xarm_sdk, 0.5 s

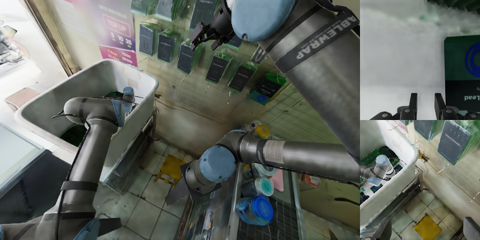R 370 -353 435, 48 3 -88, 2 -100 -2, 88. L 717 -91 -363, 0 0 -100, 68 -73 0, 25. Camera -59 -40 663, 49 -36 -80, -37 -91 19
right.set_servo_cartesian([369.5, -352.8, 435.3, -179.0, -28.6, 0.9])
right.set_gripper_position(850)
left.set_servo_cartesian([717.1, -90.6, -362.5, -180.0, 0.3, 42.9])
left.set_gripper_position(239)

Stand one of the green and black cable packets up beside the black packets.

left.set_servo_cartesian([721.5, -96.1, -362.6, -180.0, 0.4, 42.9])
left.set_gripper_position(240)
